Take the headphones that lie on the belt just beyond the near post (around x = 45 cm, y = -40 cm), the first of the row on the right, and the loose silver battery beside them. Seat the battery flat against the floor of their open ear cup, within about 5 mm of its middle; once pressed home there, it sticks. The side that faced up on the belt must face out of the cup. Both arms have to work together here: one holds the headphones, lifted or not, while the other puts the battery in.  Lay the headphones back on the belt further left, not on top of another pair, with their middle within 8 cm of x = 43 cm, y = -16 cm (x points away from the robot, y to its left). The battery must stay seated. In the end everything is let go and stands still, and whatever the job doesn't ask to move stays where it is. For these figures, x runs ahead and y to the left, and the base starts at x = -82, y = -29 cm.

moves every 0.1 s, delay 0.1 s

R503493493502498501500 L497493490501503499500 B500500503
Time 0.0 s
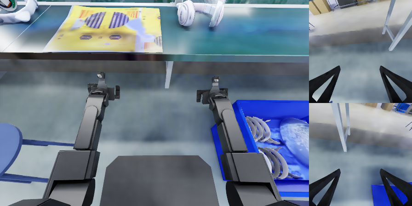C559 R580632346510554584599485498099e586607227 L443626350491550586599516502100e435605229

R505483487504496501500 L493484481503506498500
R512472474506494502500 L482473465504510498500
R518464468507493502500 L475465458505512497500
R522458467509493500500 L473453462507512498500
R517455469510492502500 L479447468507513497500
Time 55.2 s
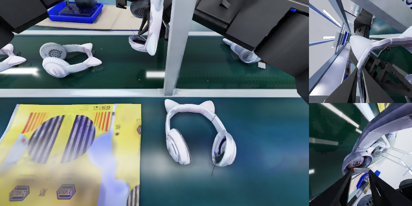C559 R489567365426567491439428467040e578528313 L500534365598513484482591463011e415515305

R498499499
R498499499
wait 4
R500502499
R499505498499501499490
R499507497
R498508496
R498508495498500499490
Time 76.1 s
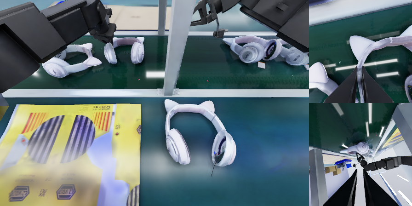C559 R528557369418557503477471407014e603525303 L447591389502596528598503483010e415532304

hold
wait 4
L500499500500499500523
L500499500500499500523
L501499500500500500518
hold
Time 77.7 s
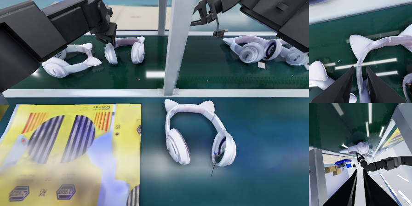C559 R528557369418557503477471407014e603525303 L448589388502596528599503484031e414531303

L497449490515502497500
L499448487519501496500
L503466489512503498500
L506485494504504500500
L504495499
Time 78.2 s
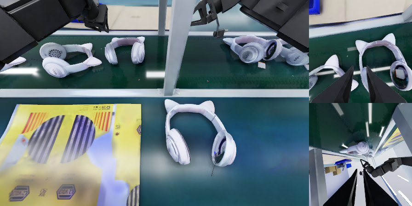C559 R527557369418557503477471407014e603525303 L446571384505589546599502484031e402527296

L501497501
L501496501
L501496500
L500497500
L501497500
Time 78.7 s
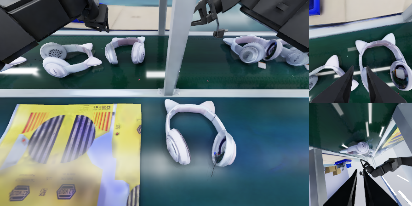C559 R528557369418557503477471407014e603525303 L447571384505589546599503484031e402527296

L500497500
L500498500
L499498500
L499498500
L499498500
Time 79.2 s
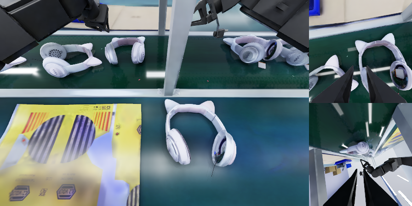C559 R528557369418557503477471407014e603525303 L447571384505588546599503483031e402527296

L499498501
L499498501
hold
hold
hold
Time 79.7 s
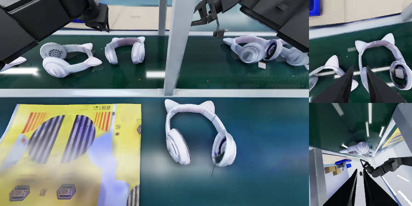C559 R528557369418557503477471407014e603525303 L447570384505588546599503483031e402527296

hold
hold
hold
hold
hold
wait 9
done
